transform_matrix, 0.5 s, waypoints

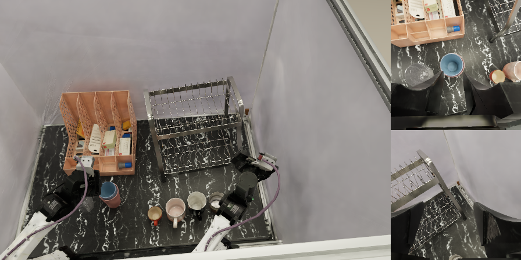R 249 -444 423, 91 -41 2, -39 -87 -32, 89. L 249 160 294, 80 -19 -56, -20 -98 5, 33. Camera -320 -183 1419, 57 -5 -82, -8 -100 0
right matrix: -0.147 -0.387 0.910 0.249 -0.281 -0.866 -0.413 -0.444 0.948 -0.316 0.019 0.423; gripper: 0.089
left matrix: 0.561 -0.199 0.804 0.249 -0.075 -0.979 -0.191 0.160 0.825 0.047 -0.564 0.294; gripper: 0.033

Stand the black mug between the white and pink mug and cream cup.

left matrix: 0.588 -0.124 0.799 0.246 -0.074 -0.992 -0.099 0.214 0.805 -0.001 -0.593 0.289; gripper: 0.034
